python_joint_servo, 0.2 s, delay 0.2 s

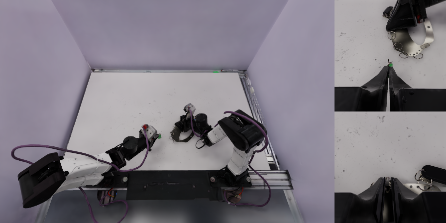R joints 30 107 25 59 -18 12, 311 -55 24, 60 71 -36, 64 -70 -31, 8. L joints -56 62 9 39 -10 -2, 199 60 103, 67 -70 -25, -72 -69 -1, 4. Camera -110 11 854, 52 -1 -86, -1 -100 0
right.servo_j([0.522, 1.866, 0.445, 1.031, -0.314, 0.215])
right.gripper.move(0.008)
left.servo_j([-0.972, 1.078, 0.150, 0.684, -0.168, -0.042])
left.gripper.move(0.004)

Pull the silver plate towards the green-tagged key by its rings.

right.servo_j([0.516, 1.832, 0.433, 1.018, -0.320, 0.214])
right.gripper.move(0.000)
left.gripper.move(0.000)
